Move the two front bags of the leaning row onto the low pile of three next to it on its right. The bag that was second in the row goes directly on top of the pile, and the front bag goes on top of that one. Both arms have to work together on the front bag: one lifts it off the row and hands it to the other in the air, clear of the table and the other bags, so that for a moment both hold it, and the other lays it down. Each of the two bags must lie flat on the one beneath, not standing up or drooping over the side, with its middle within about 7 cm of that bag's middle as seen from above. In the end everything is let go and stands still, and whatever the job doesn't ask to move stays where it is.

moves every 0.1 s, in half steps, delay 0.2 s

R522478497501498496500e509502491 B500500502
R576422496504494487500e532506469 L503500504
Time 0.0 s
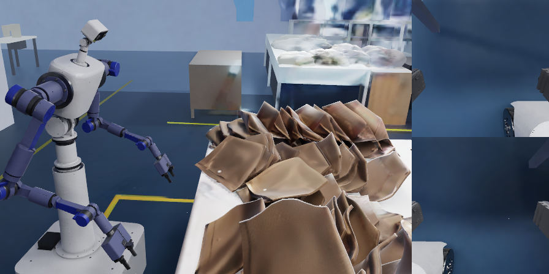C521 R418782599552585492486500401082e296699612 L447785808548587491486498401083e329698832 E500544

R639342497508488472500e565510439 L503500504
R675268507510478462500e590506415
R668218528510466458500e608498400
R634194554506458459500e615484395
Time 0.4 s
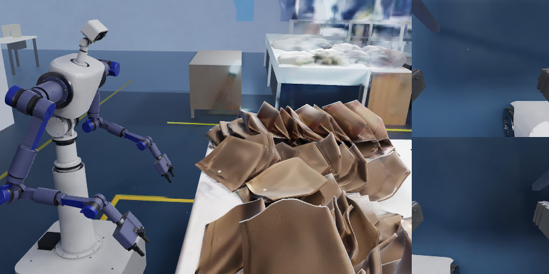C521 R438758600564577500493506400082e305699604 L447785808548587491485498401083e329698832 E500544

R584206572500454462500e610470398
R536248575495454466500e593464411
R502314566492462475500e570464432
R490394542494476487500e542476459
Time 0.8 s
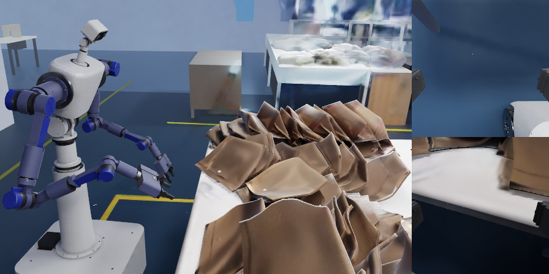C521 R463696612579555526526507404082e327696584 L447785808548587491486498401083e329698832 E500544

R494462515497492496500e518490485
R500494502
R500502500
hold
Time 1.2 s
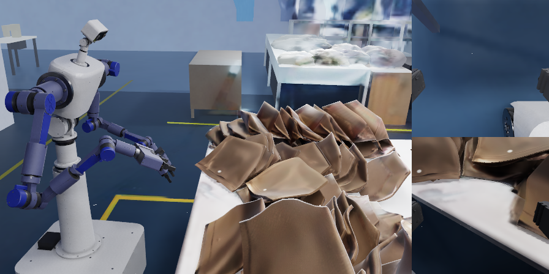C521 R462676620580549536541500409082e336692575 L447785808548587491486498401083e329698832 E500544

hold
B503504502
B506508505
B510511506
B512514507
B513514508
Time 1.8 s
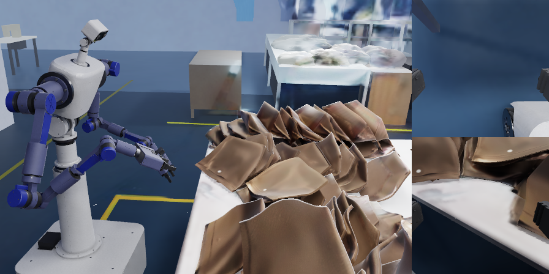C521 R463676620580549535540500409082e337692576 L447785809548587491486498401083e329698832 E500544

B513514508
B513514508
B513514509
B513514509
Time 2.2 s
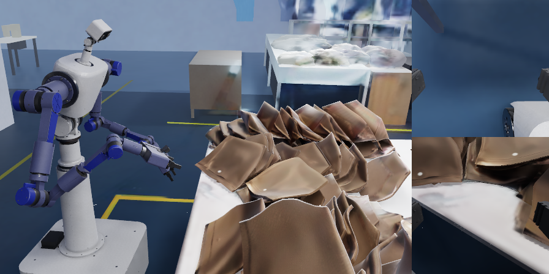C521 R468676626579549536542500409082e343692579 L450785814548587492487498401083e331698835 E500544

B512515509
B512515508
B512515508
B513514508
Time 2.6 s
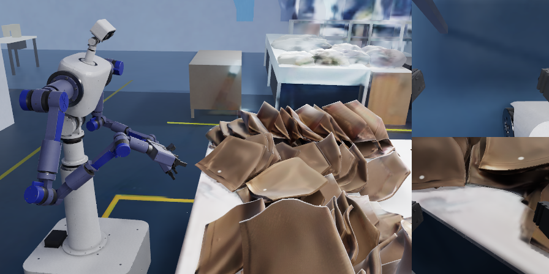C521 R473676631578549538543500410082e349692583 L452785819548587493489498401083e333698839 E500544

B513514508
B513514508
B513514508
B513514508
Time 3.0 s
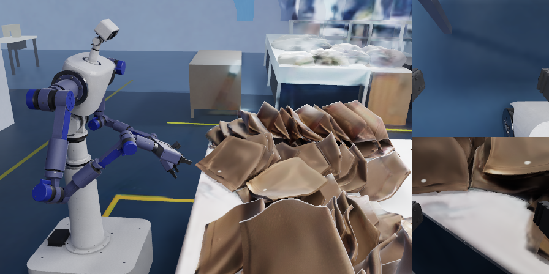C521 R478676637578549539545500410082e354692587 L454785824549587493490498400083e335698842 E500544

B513514508
B513514508
B513514508
B513514509
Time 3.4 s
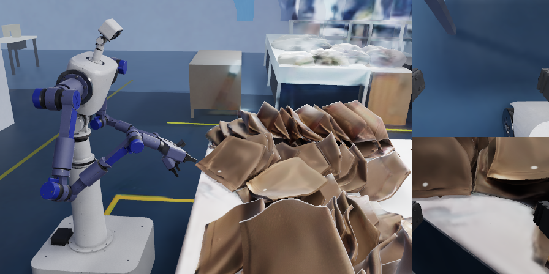C521 R483676642577549540546500411082e360692590 L456785829549587494492498400083e337698845 E500544

B512515509
B512515508
B512515508
B513514508
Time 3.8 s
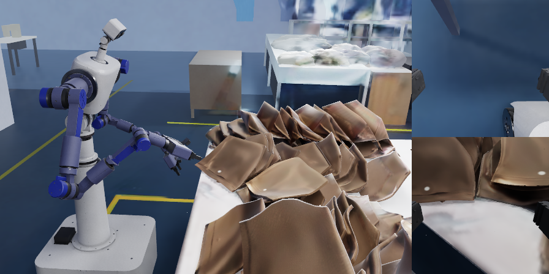C521 R488676648577549541547500412082e366692594 L458785835549587495493498400083e339698849 E500544

B513514508
B513514508
B513514508
B513514508
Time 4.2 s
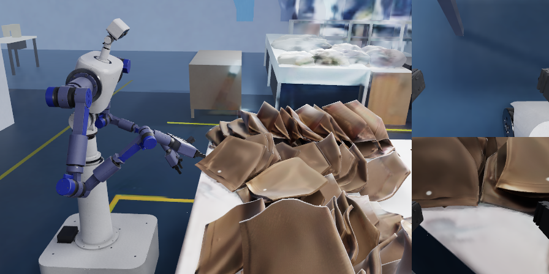C521 R493676654576549542549500413082e371692598 L460785840549587496495498400083e341698852 E500544

B513514508
B513514508
B513514508
B513514509
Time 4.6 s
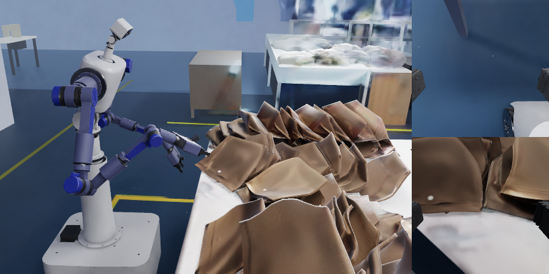C521 R498676659575549544550500413082e377692602 L462785845549587496496498400083e342698856 E500544

B513514509
B513515508
B512515508
B512515508
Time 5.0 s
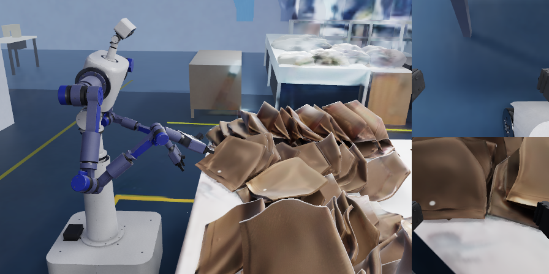C521 R502676665575549545551500414082e382692605 L464785850549587497498498400083e344698859 E500544

B513514508
B513514508
B513514508
B513514508
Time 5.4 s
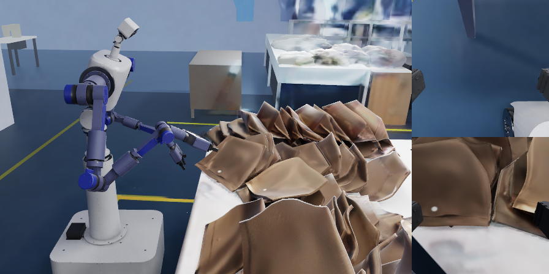C521 R507676671574549546553500415082e388692610 L466785856549587498500498400083e346698863 E500544

B509511506
B506507504
hold
hold
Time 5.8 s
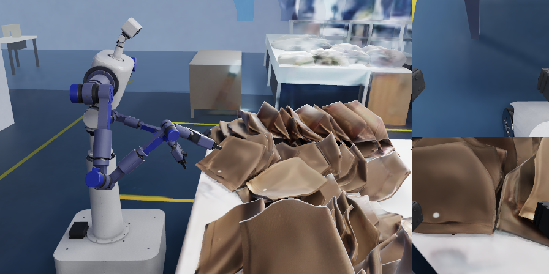C521 R511676677573549547554500416082e393692614 L467785861549587499501498400083e347698866 E500544

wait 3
R506500498e504500500
R526502496504504500500e514500508
R550506496508508502500e530502518
R572508498512512504500e548500528
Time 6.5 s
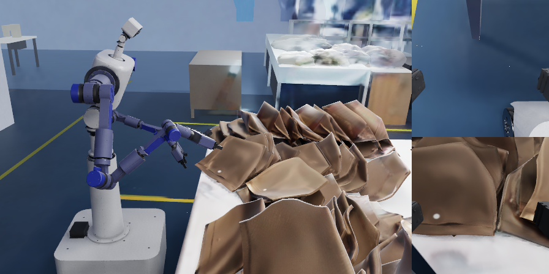C521 R511677678573549547554500416082e394692615 L467785862549587499501498400083e347698867 E500544

R592510502514514506500e562498536
R606514510514514508500e574492544
R614518524514514508500e584486552
R618522540512512510500e590480556
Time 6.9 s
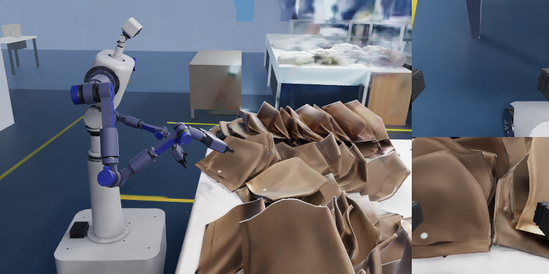C521 R529680677575549544545510411082e405691621 L467785862549587499501498400083e347698867 E500544

R618524556510510510500e596470560
R616522570506508510500e598460562
R608518584502506508500e598450564
R600514592496504508500e594442564
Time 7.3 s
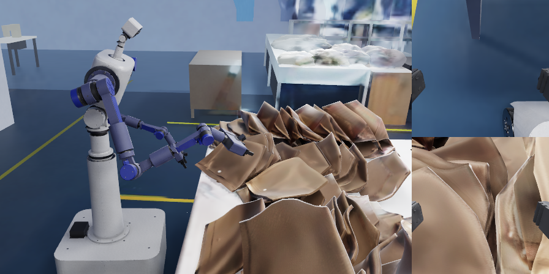C521 R551685684576550542537520409082e421688631 L467785862549587499501498400083e347698867 E500544

R588510596492502506500e590434564
R578502594488500502500e580430560
R566498586484498502500e572428558
R556492574482498500500e562426554
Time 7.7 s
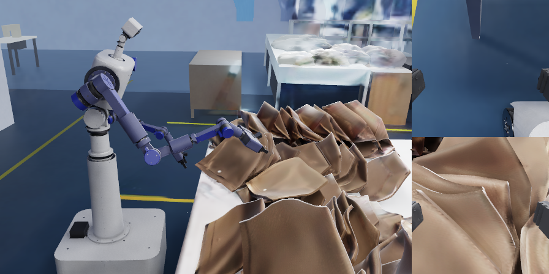C521 R572689701574556537532520407082e440676644 L467785862549587499501498400083e347698867 E500544

R546488562482500498500e550432546
R538486548484500496500e540440540
R530486536486498496500e530450532
R522488524488498496500e522462524
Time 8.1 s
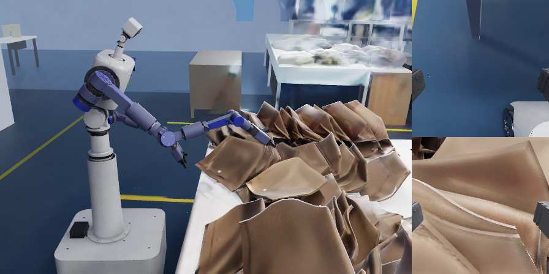C521 R585689718574561530532507406082e454660656 L467785862549587499501498400083e347698867 E500544

R512490514492500498500e512476514
R504496506e504490506
hold
hold
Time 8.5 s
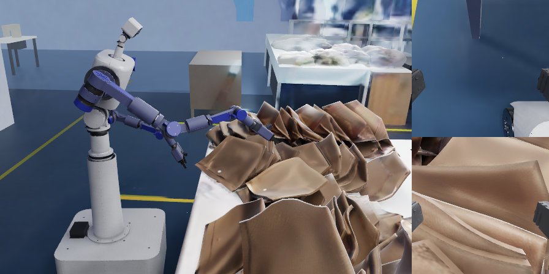C521 R589687722575561526532500405082e458653661 L467785862549587499501498400083e347698867 E500544

hold
hold
R500504500500500500460 L498496488504508498500
R502506500500500500460 L494494478510516496500
R502508500500500500460 L492494474512518494500
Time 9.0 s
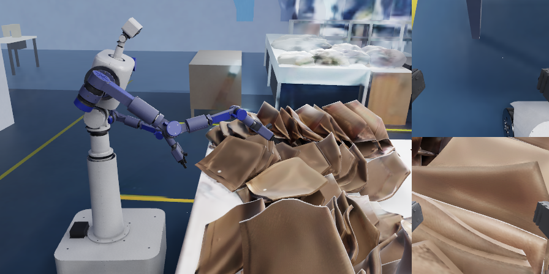C521 R589687722575561525532500405076e458653661 L467785861549587499500498400083e347698867 E500544

R500506500500500500460 L492498482508512496500
R500506502500500500460 L492496482508512498500
R502508502500500500474 L494494476510516496500
R502508502500500500491 L492494472510518494500
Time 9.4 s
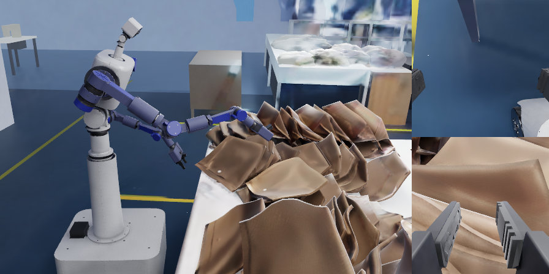C521 R589688722575561525532500405017e458653661 L466784857552586500490506401083e344697867 E500544

R500506500 L492498482508514496500
R500504500 L492498482508514498500
R502508500 L494494476510516496500
R502508500 L492494474512518494500
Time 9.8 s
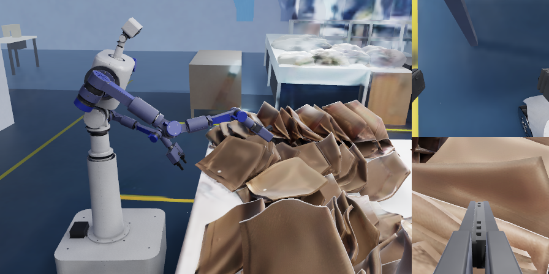C521 R589689722575561525532500405000e458653662 L465783852554584499479513403083e342696866 E500544

R500506500 L492496482508512496500
R500506500 L492496480508512498500
R502508502 L494494476510516496500
R502508502 L492494474510518494500
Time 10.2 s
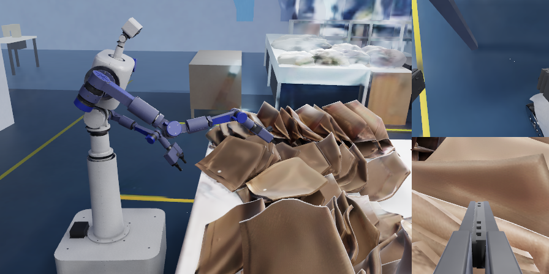C521 R590690722575561525532500405000e458653662 L463782849557582499470520407083e340695867 E500544

R500506500 L494498482508514496500
R500508500 L494496482508514496500
R502510500 L492494476510516496500
R502510500 L490494474512518496500
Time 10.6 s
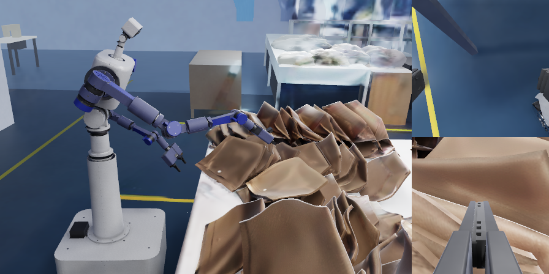C521 R590692722575561525532500405000e458653663 L462781843560580498459528413083e338694867 E500544

R500508500 L494496482508512496500
R500508500 L494496482508512496500
R500512500 L492496476510516496500
R500514502 L492494472510518496500
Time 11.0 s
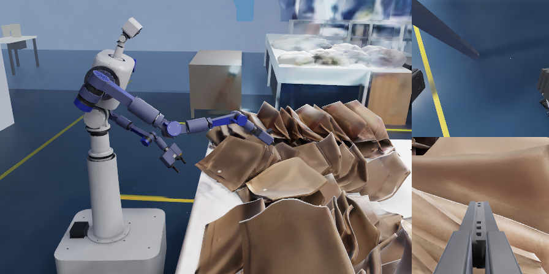C521 R590694722575561525532499405000e458653663 L461779839562579497451535420083e337694867 E500544

R500510502 L494496482508514496500
R500510500 L494496482508514496500
R500512500 L492496476510516496500
R500516500 L492494474512518494500
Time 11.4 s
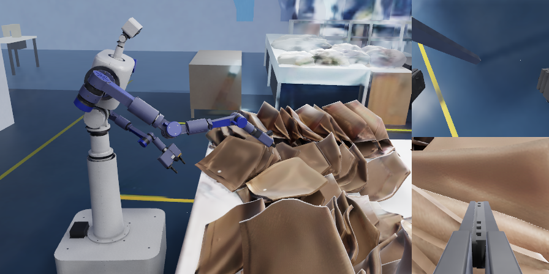C521 R590696722575561525532499405000e458654664 L460778834564577495444542429083e336693868 E500544

R500510500 L494496482508512496500
R494508502 L494496482508512498500
R490508502 L492494476510516496500
R488510500 L492494474510518494500
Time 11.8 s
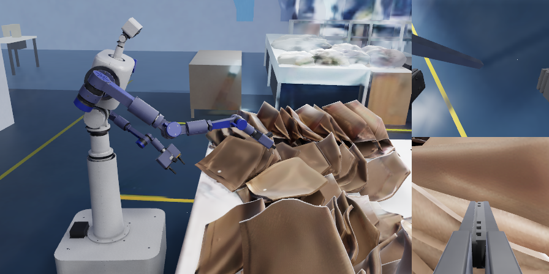C521 R590698722575561525532499405000e457654664 L459777829566575493438548438083e335693868 E500544

R490508500 L494496482508514496500
R490508500 L494496482508514496500
R488508500 L492496478510516496500
R486510502 L492494474512518496500
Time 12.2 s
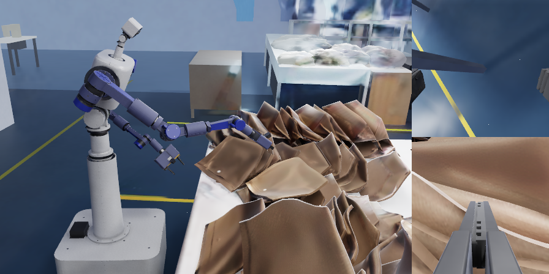C521 R588699724575561526533500405000e456657663 L457776825567574490433554449083e335692869 E500544

R490508502 L494496482508512496500
R490510500 L494496482508512496500
R486510500 L494494476510516496500
R484512502 L492494472512518496500
